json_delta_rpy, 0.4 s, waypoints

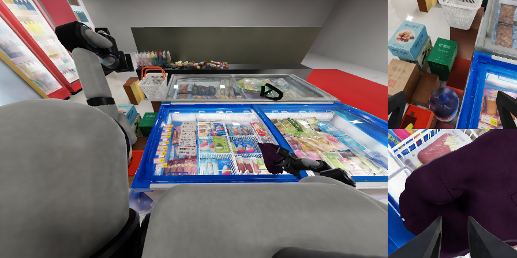R 355 -424 12, 40 30 -87, 77 -63 14, 25. L 621 400 441, 81 24 -54, 29 -96 0, 89. Base. Camera 65 61 602, 70 0 -71, -1 -100 0

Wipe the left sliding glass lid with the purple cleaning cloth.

{"right": {"position": {"x": -9.0, "y": 46.0, "z": -0.9}, "rotation": {"roll": 0.4, "pitch": 2.2, "yaw": 0.7}, "grip": 0.29}, "left": {"position": {"x": 0.0, "y": 0.1, "z": 0.0}}}
